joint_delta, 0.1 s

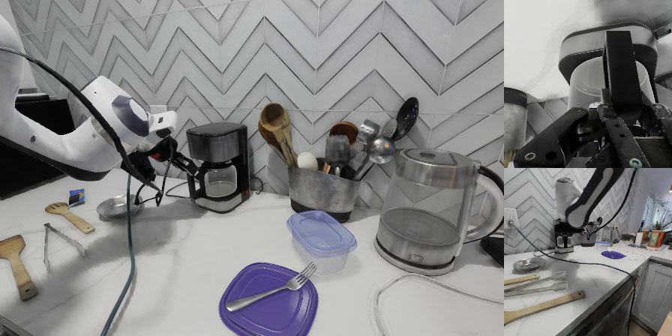R joints -10 15 19 -112 -52 157 64, 727 90 128, 62 -16 -77, 25 97 0, 27. Camera 245 -421 405, 78 51 -36, 53 -85 -3

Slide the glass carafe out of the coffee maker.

R489445504436514521496473
